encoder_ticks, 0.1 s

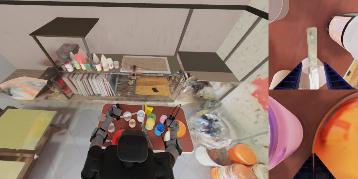R joints -39 -37 11 -41 -39 53 -82, 467 -452 20, 36 -11 -93, -30 -95 0, 3. L joints -50 23 -20 -69 28 89 -44, 499 186 132, 20 7 -98, 92 32 21, 45. Camera -43 -34 1349, 63 3 -77, 5 -100 1
1604,1628,2169,1584,1600,2652,1115,3,1481,2315,1820,1258,2371,3065,1543,45

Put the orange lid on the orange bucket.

1604,1621,2168,1569,1598,2667,1118,0,1499,2324,1823,1228,2375,3058,1549,46
